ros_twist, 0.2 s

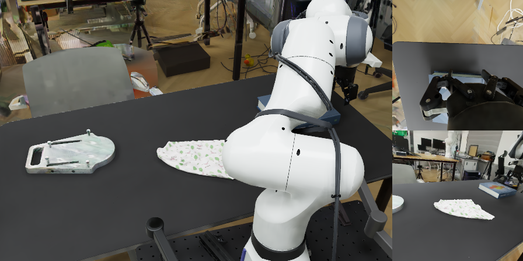R 602 -514 70, 13 -11 -98, -99 -11 -12, 88. Camera -506 307 896, 77 -19 -61, -24 -97 0

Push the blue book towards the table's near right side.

twist: {linear: {x: -0.001, y: 0.005, z: -0.095}, angular: {x: 0.05, y: 0.05, z: 0.00}}
gripper: {position: 0.088}
